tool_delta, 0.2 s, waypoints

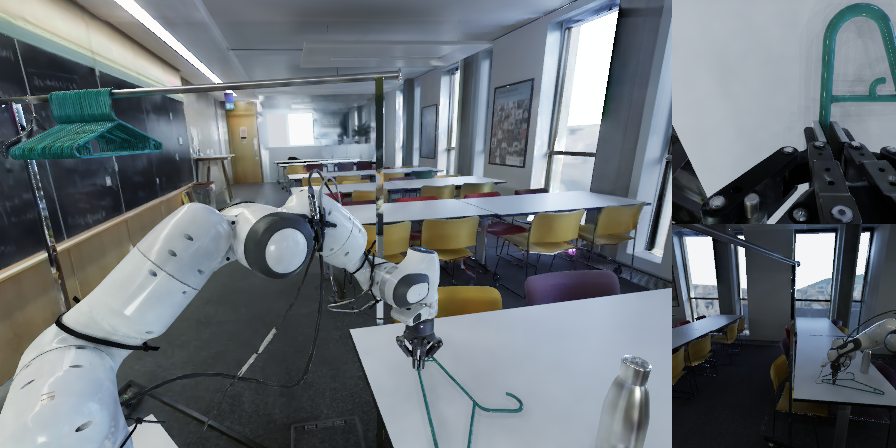R 207 623 794, -1 100 0, 100 1 -9, 8. Camera 670, -1 25 97, 100 4 0

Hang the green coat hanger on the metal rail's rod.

R493453428499509489492
